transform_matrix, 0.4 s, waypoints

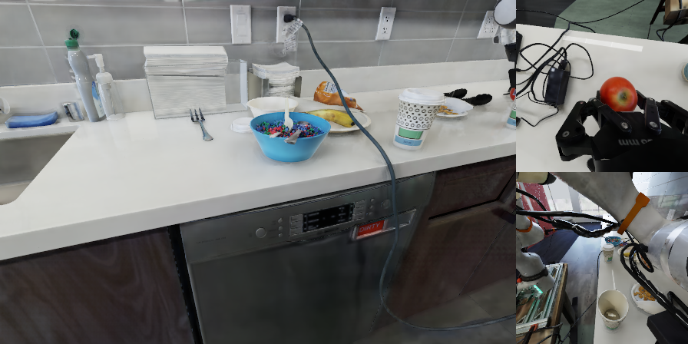R 424 -509 66, -37 -22 -90, -2 97 -23, 71. Camera 197 662 248, 73 -46 -50, -54 -84 0
matrix: -0.930 -0.024 -0.368 0.424 0.064 0.972 -0.225 -0.509 0.363 -0.232 -0.902 0.066; gripper: 0.071

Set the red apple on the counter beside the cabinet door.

matrix: -0.935 -0.036 -0.354 0.408 0.052 0.971 -0.235 -0.515 0.352 -0.238 -0.905 0.043; gripper: 0.050
